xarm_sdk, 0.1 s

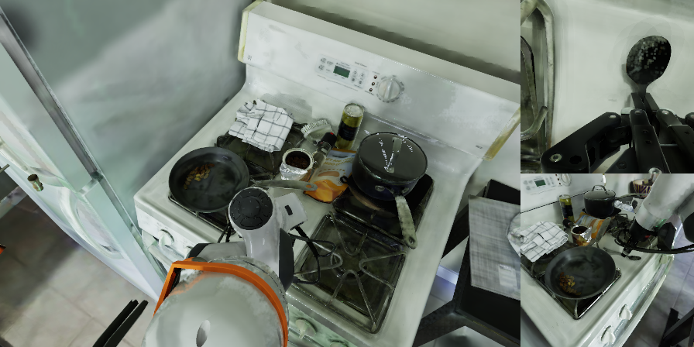R 494 139 17, 34 3 -94, -12 99 -1, 7. Camera 151 -12 797, 52 28 -81, 48 -88 1
arm.set_servo_cartesian([493.6, 138.6, 16.7, -179.4, 20.0, -172.8])
arm.set_gripper_position(70)

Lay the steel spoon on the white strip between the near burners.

arm.set_servo_cartesian([491.0, 140.3, 17.7, -179.7, 20.0, -172.9])
arm.set_gripper_position(0)
